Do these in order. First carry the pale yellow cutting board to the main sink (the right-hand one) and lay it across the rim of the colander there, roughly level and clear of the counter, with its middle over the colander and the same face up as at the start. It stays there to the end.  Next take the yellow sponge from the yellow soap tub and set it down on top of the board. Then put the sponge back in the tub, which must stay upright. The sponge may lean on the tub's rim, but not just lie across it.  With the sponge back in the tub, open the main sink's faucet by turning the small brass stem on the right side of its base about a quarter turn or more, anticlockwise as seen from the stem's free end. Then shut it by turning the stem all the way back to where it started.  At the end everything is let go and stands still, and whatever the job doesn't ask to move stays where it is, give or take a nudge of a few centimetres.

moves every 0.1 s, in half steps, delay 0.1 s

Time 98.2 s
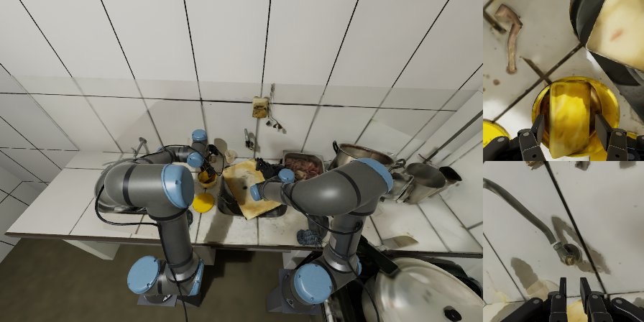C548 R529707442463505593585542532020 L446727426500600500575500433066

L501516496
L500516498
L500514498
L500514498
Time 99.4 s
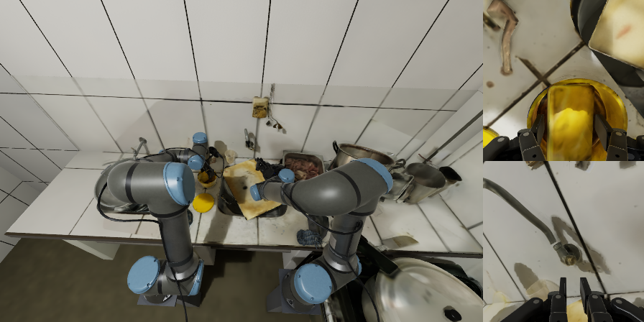C548 R529707442463505593585542532020 L447731426500600500575500433066

L500510498
L501510496
L501510496
L501510496
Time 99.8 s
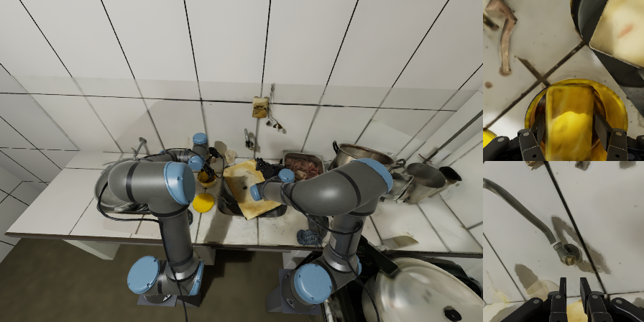C548 R529707442463505593585542532020 L447732426500600500575500433066

L500508498
L500508498
L500506498
L500504498
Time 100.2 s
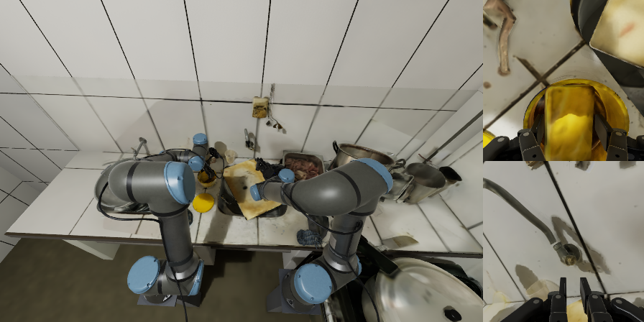C548 R529707442463505593585542532020 L447733426500600500575500433066

L500504498
L500504498
L500504498
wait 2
L500500498500498500460
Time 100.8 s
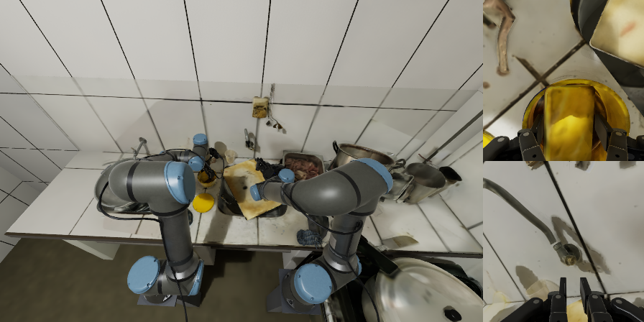C548 R529707442463505593585542532020 L447734426500600499575500433066

L500500498500498500460
L500500500500500500460
L500498500502500500460
L500498500502500500460
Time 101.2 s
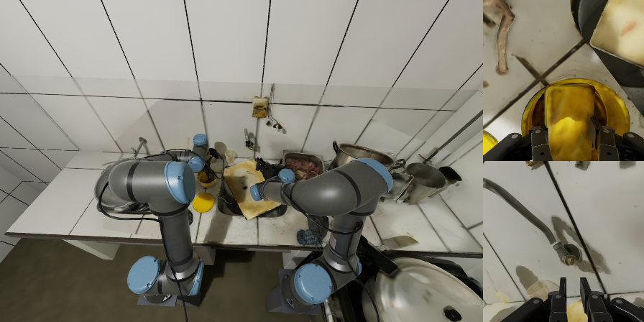C548 R529707442463505593585542532020 L447734426500600499575500434048

L500498500500500500460
L500498502500500500460
hold
hold
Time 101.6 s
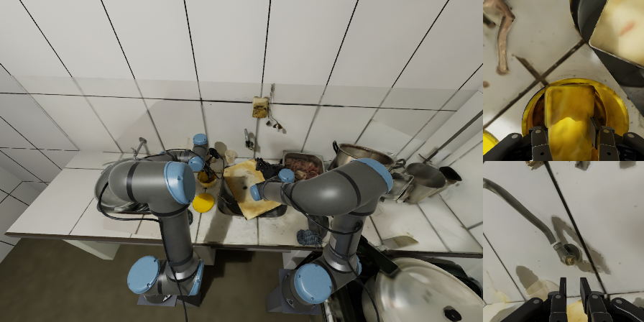C548 R529707442463505593585542532020 L447734426499600499575500434048

hold
hold
L500486498
L500472500
L507432495
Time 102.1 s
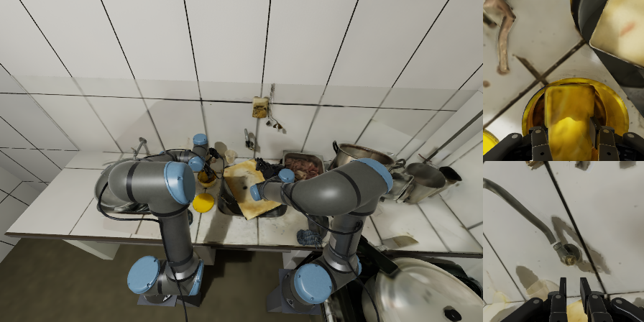C548 R529707442463505593585542532020 L447733426499600499575500434048

L515404495
L546402477
L569422464
L562454466
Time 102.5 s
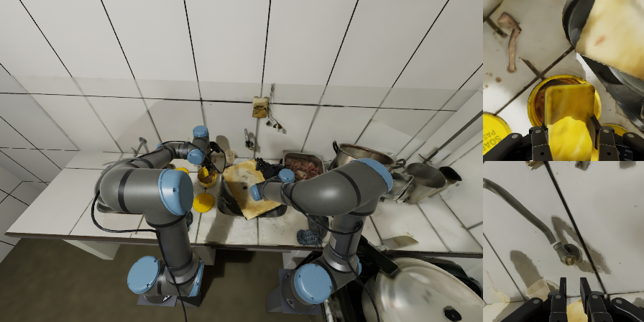C548 R529707442463505593585542532020 L451718423499600499575500434048

L537472481
L516486491
L516486493
L513488495
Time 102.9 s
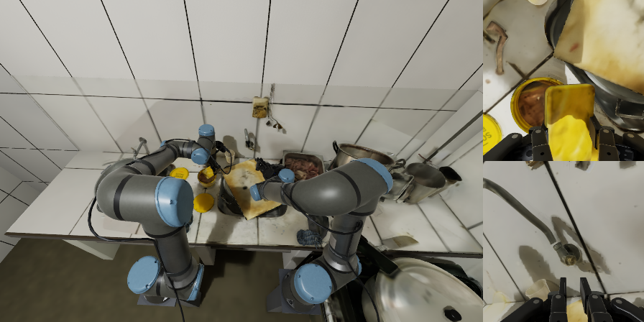C548 R529707442463505593585542532020 L458713419499600499575500434048

L513490495
L511490494
L511492496
L509492496
